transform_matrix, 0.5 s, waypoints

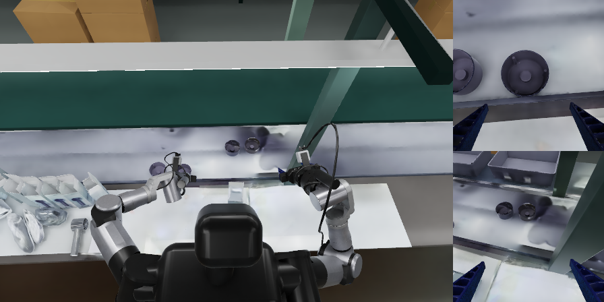R 439 -313 345, 78 23 -59, 26 -96 -2, 103. L 537 182 97, 62 -4 -78, -6 -100 0, 103. Camera -100 -6 1321, 54 -3 -84, -4 -100 2
right matrix: 0.572 0.264 0.776 0.439 0.137 -0.964 0.227 -0.313 0.809 -0.023 -0.588 0.345; gripper: 0.103
left matrix: 0.779 -0.062 0.624 0.537 -0.051 -0.998 -0.035 0.182 0.625 -0.004 -0.781 0.097; gripper: 0.103

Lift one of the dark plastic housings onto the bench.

left matrix: 0.771 -0.060 0.633 0.545 -0.050 -0.998 -0.034 0.189 0.634 -0.006 -0.773 0.095
